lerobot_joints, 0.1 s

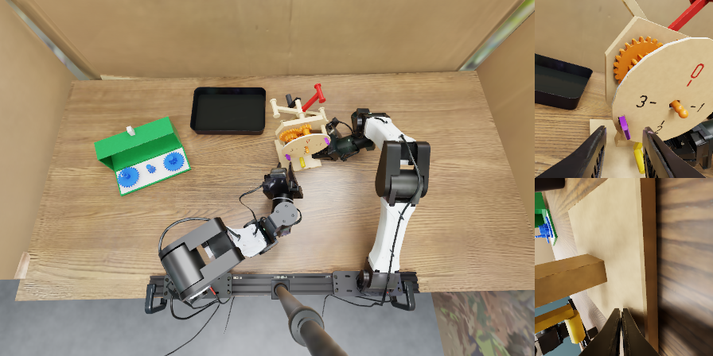R joints -2 138 97 -61 -55 -10, 413 -126 24, -8 82 -57, 1 -57 -82, 0. L joints -58 103 32 65 -52 -23, 322 -13 154, 99 -10 -7, -7 -95 30, 29. Camera 33 34 893, 33 1 -94, -1 -100 -1
{"right_j1.pos": -2.2, "right_j2.pos": 137.5, "right_j3.pos": 96.5, "right_j4.pos": -60.7, "right_j5.pos": -55.2, "right_j6.pos": -10.5, "right_grip.pos": 0, "left_j1.pos": -57.8, "left_j2.pos": 103.3, "left_j3.pos": 32.2, "left_j4.pos": 64.7, "left_j5.pos": -51.7, "left_j6.pos": -22.6, "left_grip.pos": 32}

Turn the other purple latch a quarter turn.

{"right_j1.pos": -2.4, "right_j2.pos": 139.3, "right_j3.pos": 96.1, "right_j4.pos": -60.1, "right_j5.pos": -49.5, "right_j6.pos": -10.9, "right_grip.pos": 0, "left_j1.pos": -53.0, "left_j2.pos": 95.0, "left_j3.pos": 27.4, "left_j4.pos": 55.1, "left_j5.pos": -36.7, "left_j6.pos": -11.7, "left_grip.pos": 33}
